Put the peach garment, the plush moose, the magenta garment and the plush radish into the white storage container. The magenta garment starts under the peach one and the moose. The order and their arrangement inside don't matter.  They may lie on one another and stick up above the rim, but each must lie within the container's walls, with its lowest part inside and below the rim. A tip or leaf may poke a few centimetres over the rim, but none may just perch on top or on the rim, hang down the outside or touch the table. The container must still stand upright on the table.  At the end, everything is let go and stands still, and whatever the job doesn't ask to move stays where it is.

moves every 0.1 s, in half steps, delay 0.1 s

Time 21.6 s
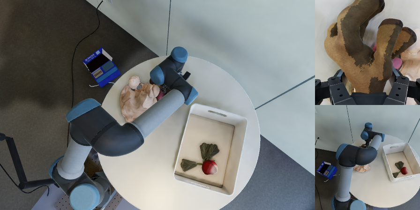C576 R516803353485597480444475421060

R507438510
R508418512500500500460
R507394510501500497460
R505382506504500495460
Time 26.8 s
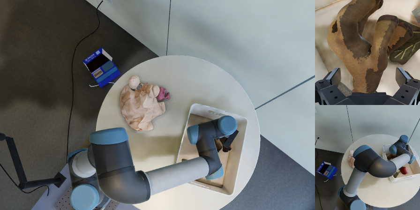C576 R572794288500600500442500418085

R503374501500482500500
R502362499500466500500
R488366506500442500500
R475380513502430499500
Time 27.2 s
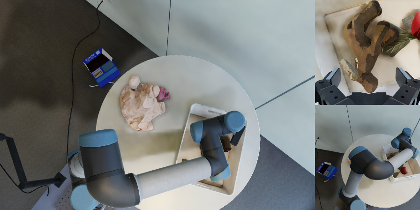C576 R572774288500600500454499411085

R435426531502420499460
R406460544500422500460
R378496556500424500460
R373504559500424500468
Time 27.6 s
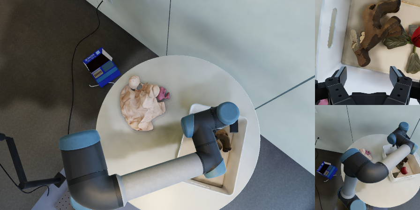C576 R559761294500600500501500400059

R368510559500424500484
R367510560500424500493
R368510559500424500500
R368512559500424500500
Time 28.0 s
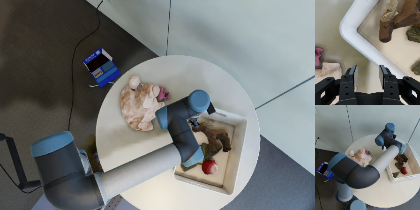C576 R535762304500600500548500412035

R368512559500424500500
R368512559500424500500
R368510559500424500500
R368512559500424500500
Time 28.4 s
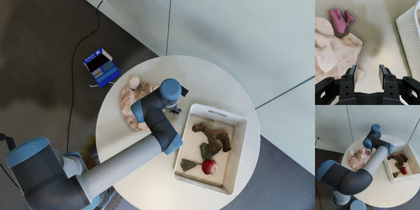C576 R508764317500600500587500450035

R381512553500434500500
R395510545500440500500
R426506531500458500500
R448506522500470500500
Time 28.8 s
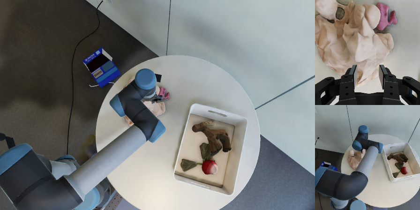C576 R490766325500600500599500483035

R476504510500488500500
R489504506
hold
hold
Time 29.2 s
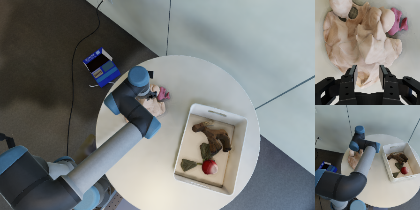C576 R485766327500600500600500492035

hold
R500516500
R499528503
R499550503
R500562504
R499570503
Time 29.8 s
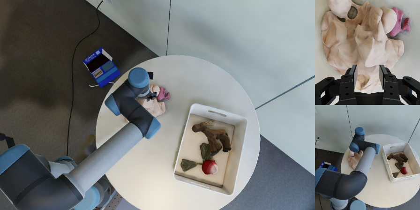C576 R485772327500600500600500492035

R499568503
R498556501
R499544498
R499532498
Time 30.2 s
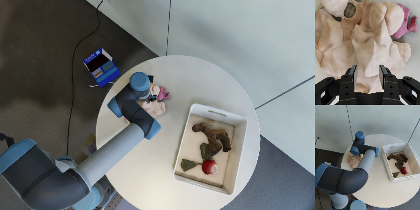C576 R485782328500600500600500492035

R499528498
R500518500500500500465
R500510500500500500465
R500504500500500500467
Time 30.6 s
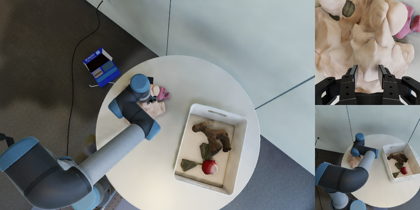C576 R485786328500600500600500492025

R499504498498500501483
R499504498498500501490
R500502500500500500490
R501500502500500500490
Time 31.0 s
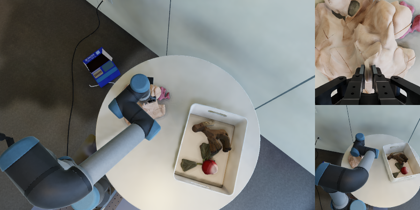C576 R485786327500600500600500492010

hold
hold
hold
hold
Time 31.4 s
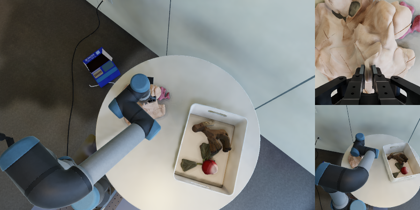C576 R485786328500600500600500492010

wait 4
R500482500
R502466499
R502428499
R504404498
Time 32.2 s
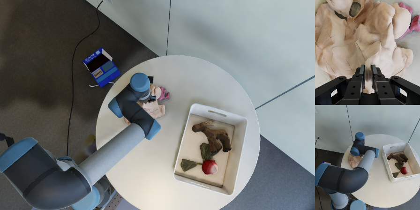C576 R485783327499600499600500492010

R504372498
R505360497
R505350497
R507352496
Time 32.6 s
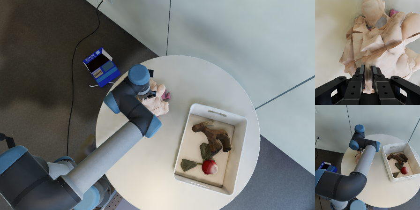C576 R485761327499600499600501492010

R505352497
R505350497
R518354486
R530360475
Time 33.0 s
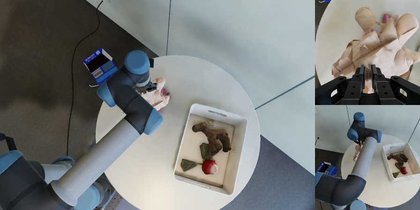C576 R486734327499600499600501492010

R563394447502520499490
R585424429502540499490
R605464412502552499490
R609480410500548500490
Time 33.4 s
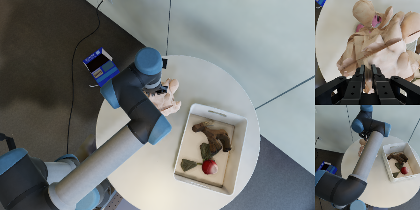C576 R498717317499600500597501477010

R610494407500546500490
R610496407500546500490
R610496407501546497490
R611496406501546497490
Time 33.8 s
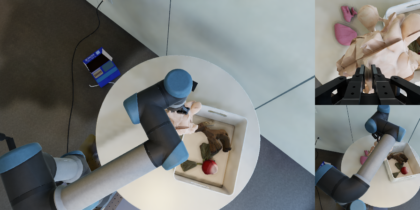C576 R518716300499600500586501449010

R614496407500546500490
R614498407500546500490
R612498408500546500490
R610498409499546498490
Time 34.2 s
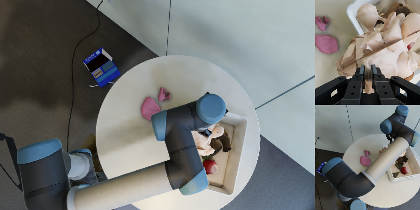C576 R539715283499600500567500426010

R612504408500548500490
R610512409500550500490
R583558430502536499490
R557598453500522500490
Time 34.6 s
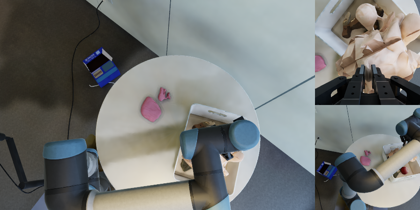C576 R559718267499600500542500409010

R523630479500506500490
R511634490
R499624498
R501606497
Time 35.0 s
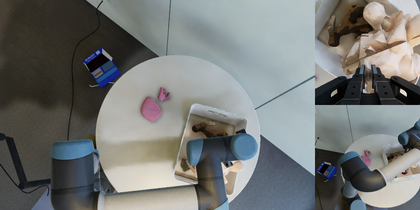C576 R563743263499600500537500407010

R500582496
R501570493
R501560488
R502560487
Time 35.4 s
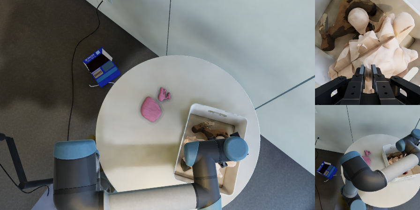C576 R564755262500600500537500407010

R501552488
R500544491
R499526494500500500525
R500512496500500500525
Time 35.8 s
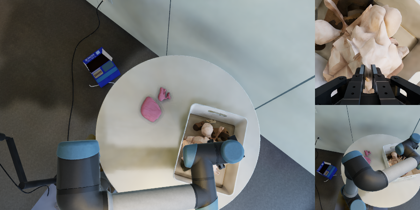C576 R564764260500600500537500407010

R501502497500500500525
R501502497500500500513
hold
hold
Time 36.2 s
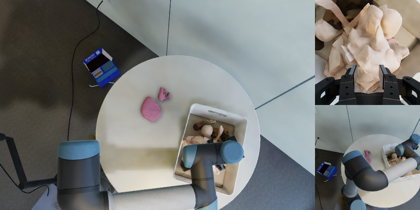C576 R564765260500600500537500407035

hold
hold
hold
hold
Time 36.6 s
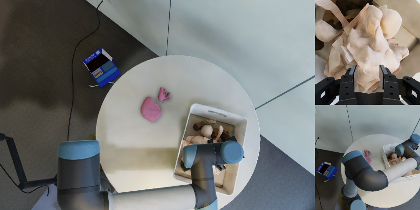C576 R564765260500600500537500407035

hold
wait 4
R498484501
R496466502
R474452525500502500500
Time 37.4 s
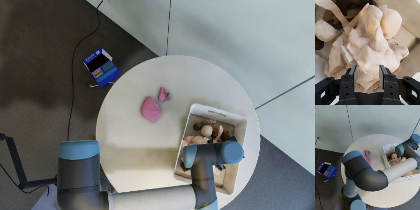C576 R564764260499600500537500407035

R452450547500504500500
R422472576501508497500
R406498589501510497500
R398516598501510497500
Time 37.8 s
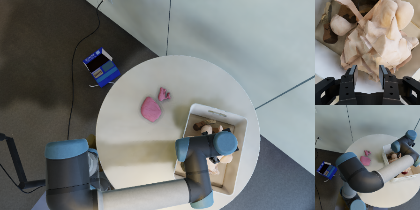C576 R554758269499600500534500406035

R399516600500508500500
R399518600500508500500
R398522598500510500500
R399530595502510499500
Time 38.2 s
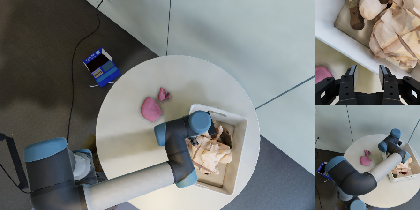C576 R535762287499600500529500404035

R402534594501510497500
R404542593499508498500
R404546593500508500500
R405554590500508500500
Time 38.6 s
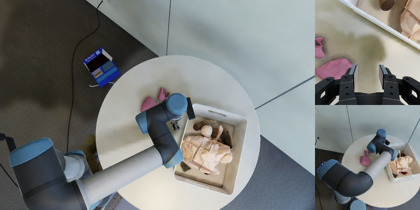C576 R517770304500600500523500403035

R406558589502510499500
R417554579500508500500
R428546569500508500500
R449532549
